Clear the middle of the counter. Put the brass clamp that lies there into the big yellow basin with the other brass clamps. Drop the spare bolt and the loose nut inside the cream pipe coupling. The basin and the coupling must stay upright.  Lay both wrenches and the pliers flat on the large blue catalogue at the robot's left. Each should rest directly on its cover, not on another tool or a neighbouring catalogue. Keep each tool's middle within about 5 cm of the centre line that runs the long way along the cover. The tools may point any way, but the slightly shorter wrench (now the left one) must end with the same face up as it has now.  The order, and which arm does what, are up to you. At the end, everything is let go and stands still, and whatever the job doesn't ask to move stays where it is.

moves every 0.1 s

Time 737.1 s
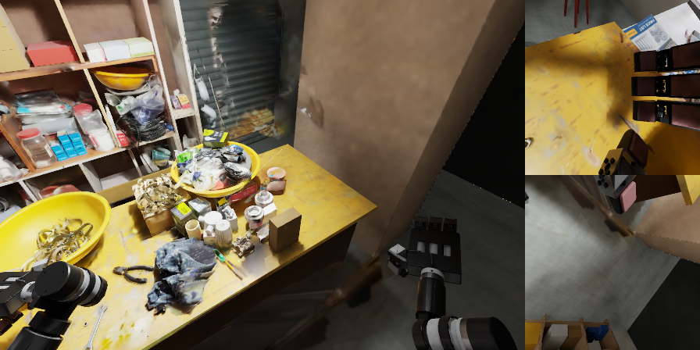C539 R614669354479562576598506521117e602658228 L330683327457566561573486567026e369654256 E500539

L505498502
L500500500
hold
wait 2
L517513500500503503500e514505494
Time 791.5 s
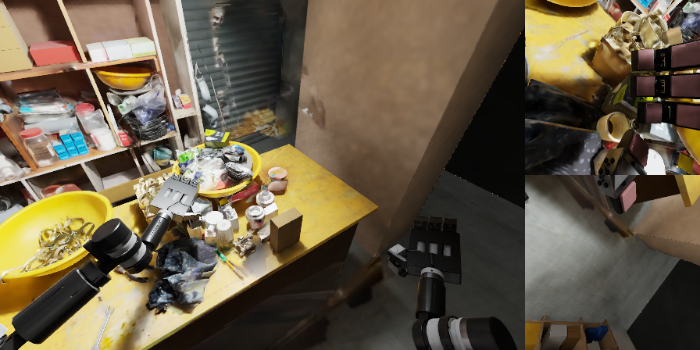C539 R616668353480562576598506521117e604657227 L433671408567563540557491419019e370638287 E500539

L502500502
L501500502500501500500
L501501502
L500501502
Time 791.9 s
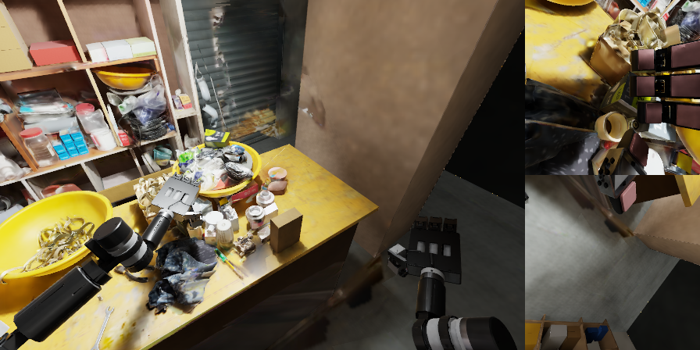C539 R616668353480562576598506521117e604657227 L434671409567563540557491418019e370637288 E500539

L501500501
L501500502500501500500
L501501502
L501501502e503502498
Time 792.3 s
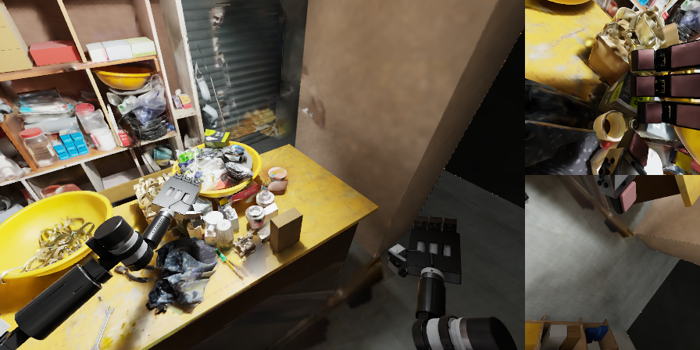C539 R616668353480562576598506521117e604657227 L434671410567563539556491418019e371637289 E500539

L502500502
hold
hold
hold
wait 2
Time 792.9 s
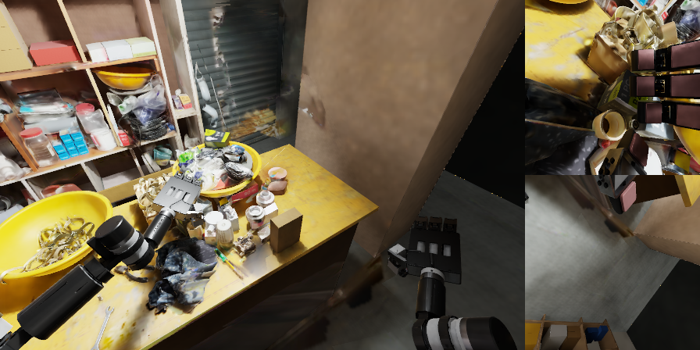C539 R616668353480562576598506521117e604657227 L435671410567563539556491418019e372637288 E500539

L499501500500501500516
L499501500500501500516
hold
hold
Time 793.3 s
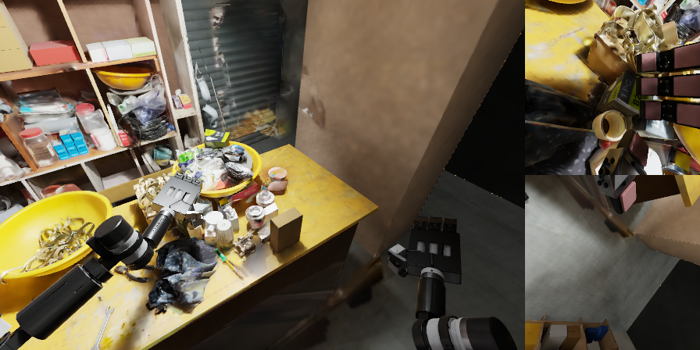C539 R616668353480562576598506521117e604657227 L435672410568563539555491417035e371637288 E500539

hold
hold
hold
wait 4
L500494500500500500491
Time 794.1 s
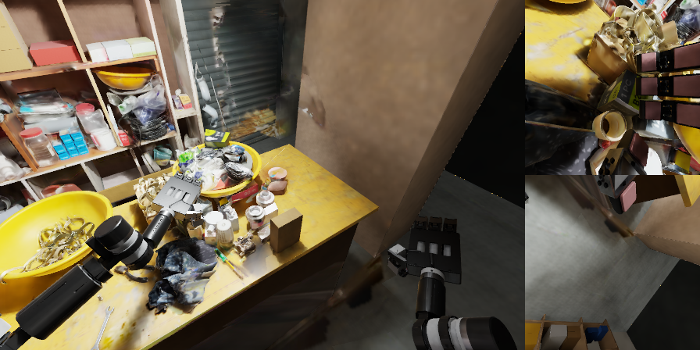C539 R616668353480562576598506521117e604657227 L435671410568563538555491417030e371637289 E500539

L500488500500500500491
L500490500
L500496500
hold
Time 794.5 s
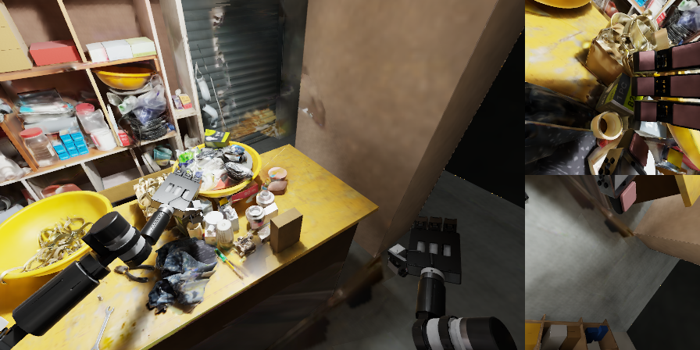C539 R616668353480562576598506521117e604657227 L435668410568563538555491417026e370636290 E500539

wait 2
L494501497500498500500e498502497
L480501490499494500500e492506490
L462502480499490501500e484511481
L447502470499486501500e478514473
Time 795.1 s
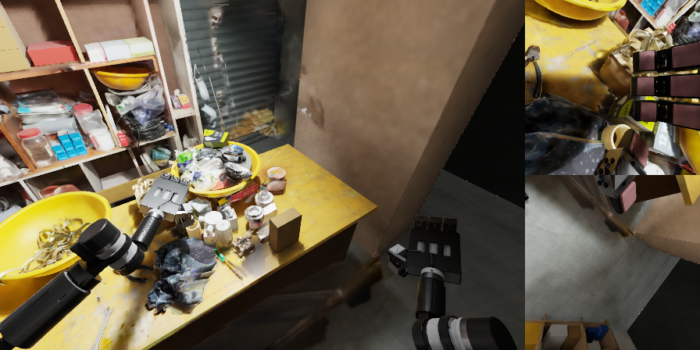C539 R614669354479562576597506521117e602658228 L421669404562564546565491424026e363639284 E500539

L437500462498483501500e475514467
L433498456498482501500e474513465
L434497452498483501500e474511464
L443496454499485501500e477508467
